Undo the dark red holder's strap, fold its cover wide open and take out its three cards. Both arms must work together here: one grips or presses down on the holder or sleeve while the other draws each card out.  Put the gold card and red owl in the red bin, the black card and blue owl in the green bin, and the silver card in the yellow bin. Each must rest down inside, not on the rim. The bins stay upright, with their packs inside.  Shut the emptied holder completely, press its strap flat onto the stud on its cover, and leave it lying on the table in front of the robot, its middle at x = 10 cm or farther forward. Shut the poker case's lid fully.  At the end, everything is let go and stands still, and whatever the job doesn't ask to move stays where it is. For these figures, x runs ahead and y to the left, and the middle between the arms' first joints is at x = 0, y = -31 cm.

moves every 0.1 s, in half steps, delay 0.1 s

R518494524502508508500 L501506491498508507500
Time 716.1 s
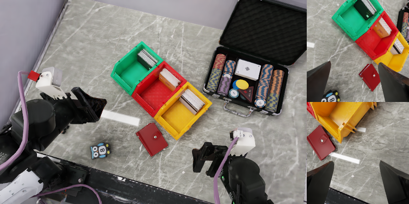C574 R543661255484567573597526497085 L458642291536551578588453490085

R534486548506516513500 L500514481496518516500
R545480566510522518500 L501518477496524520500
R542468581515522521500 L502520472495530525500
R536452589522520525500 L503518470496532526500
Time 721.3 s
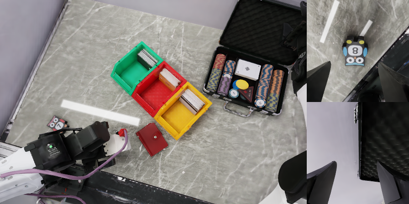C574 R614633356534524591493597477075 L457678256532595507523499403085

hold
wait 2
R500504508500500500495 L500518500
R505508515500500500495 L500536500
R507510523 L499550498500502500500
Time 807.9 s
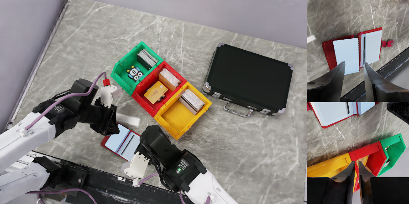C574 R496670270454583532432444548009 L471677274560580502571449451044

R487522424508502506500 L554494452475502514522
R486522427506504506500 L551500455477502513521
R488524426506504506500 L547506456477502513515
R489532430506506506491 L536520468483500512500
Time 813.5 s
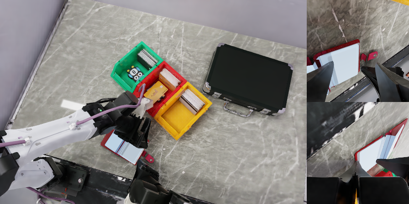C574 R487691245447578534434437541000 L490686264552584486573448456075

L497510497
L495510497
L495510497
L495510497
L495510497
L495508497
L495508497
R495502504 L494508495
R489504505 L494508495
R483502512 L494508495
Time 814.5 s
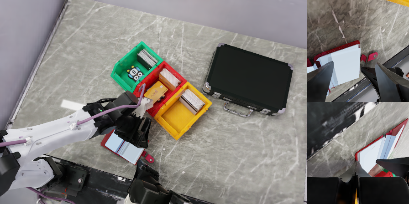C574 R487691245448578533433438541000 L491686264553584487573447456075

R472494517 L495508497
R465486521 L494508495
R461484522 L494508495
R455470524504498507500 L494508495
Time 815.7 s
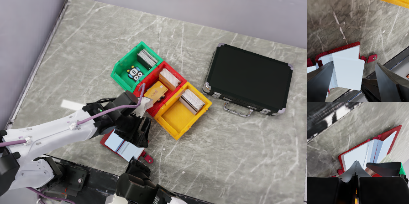C574 R480687248451581532431441543000 L491686265553584488573448456075

R472468519509496514500 L495508491
R480474517507496510500 L495506491
R481476514505498509500 L495506491
R483478512505498509500 L496504493
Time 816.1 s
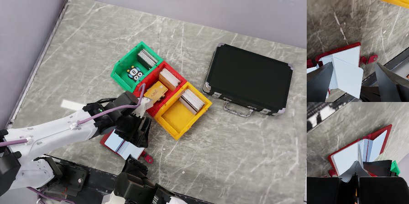C574 R477685250448578534433438541000 L491686265553584488573448456075

R485482507502498508500 L496504493
R490490503 L496504493
R496496499 L496504493
L495504491
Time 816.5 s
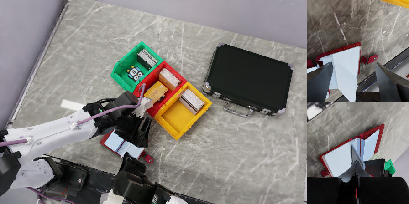C574 R475683251445576535435435540000 L491686265553584488573448456075

L495504491
L495504491
L494504494
L485478498496504501500
L476450505496508501500
L476448505496508501500
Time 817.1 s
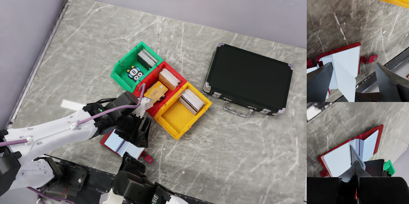C574 R475682251445576535435435540000 L490686264552584487573448456075

L464432517499508498492
L457416530506506492492
L465424528507506489494
L454440533510504486477
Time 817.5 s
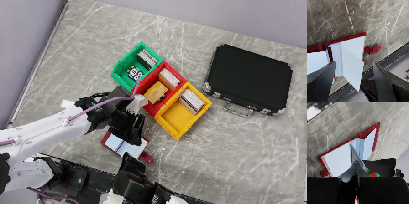C574 R475682251445576535435435540000 L484681267550585486574449456068

L443460532512502486478
L437472534512500486484
R494496506502504499500 L425480534515498487477
R487494512502506501500 L425482529515500487477
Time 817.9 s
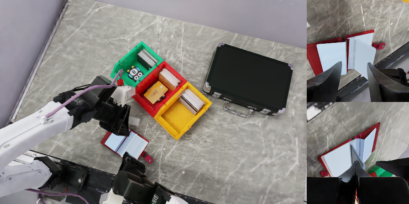C574 R475682251445576535435435540000 L476678273554584492574448456043

R484492515503508503500 L431484527515500487484
R483502520503510503500 L454482514511504488500
R482512524502512501500 L481482500508508491500
R478518530503510503500 L496482493504510493500
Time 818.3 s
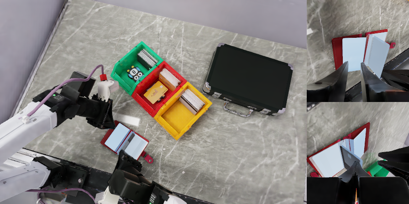C574 R472679253442573536438432539000 L466678278557582500574448457024

R475516533506510506500 L500482492502508493500
R474514537507508508500 L500482492502508493500
R473514542507508510500 L500482492500506494500
R481510535506508506500 L500484492501504496500
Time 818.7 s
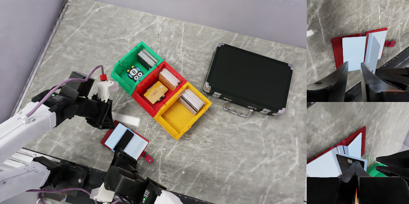C574 R468681256441572538440430539000 L466678278558581499572448454024

R489508524506506505500 L499488496
R516500510510504512514 L501510498
R539494503516504518510 L506530498
R563494495520504523519 L508546498
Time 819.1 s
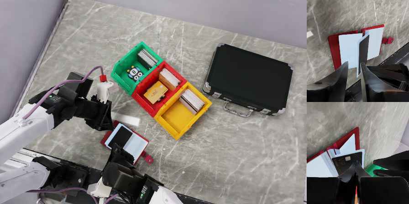C574 R466681259439568540444426538006 L466676276560580498570446453024

R570486491520504523509 L511550501
R544470499520504523507 L513540509
R519480509520502525500 L514534510
R510500514520502523500 L514530510
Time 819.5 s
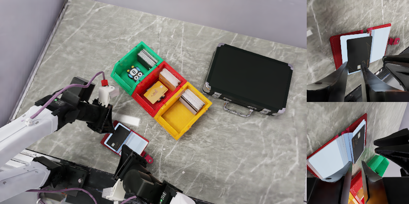C574 R475680257434560545450420534019 L466682275560580497570446453024

R514520510516502518500 L513530509
R517528507509502510500 L510532505
R513518502506502506500 L511530507
R511506503506502505500 L508526506
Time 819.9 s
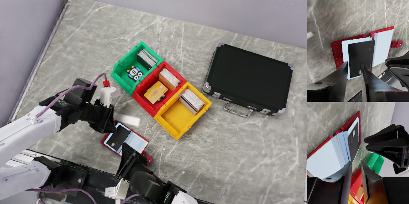C574 R475681259429551549458414528019 L467685276560580498569446452024

R513510500 L508524506
R516520497 L507524504
R518524497 L506526505
R518524497498502494500 L505528503
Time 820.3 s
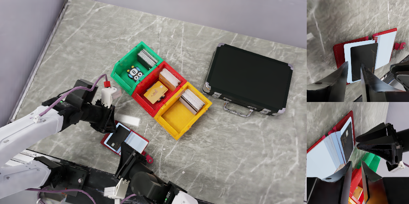C574 R474679259427547550461412526019 L467687276560580498569446452024

R514518498 L506524505
R506506500 L506518505
L506514505
L505512503
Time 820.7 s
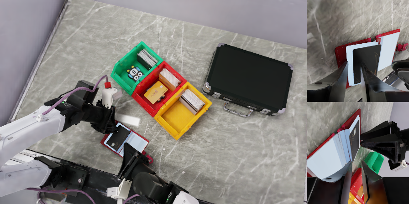C574 R476682259428549550459413527019 L467689276560580498569446452024

L504512501
L504512501
L502512501
L502512499
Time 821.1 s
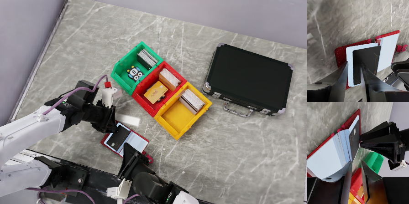C574 R476682259428549550459413527019 L468689276561579499570446453024

L502512499
L502510499
R497512505 L502510499
R492520509 L502510499
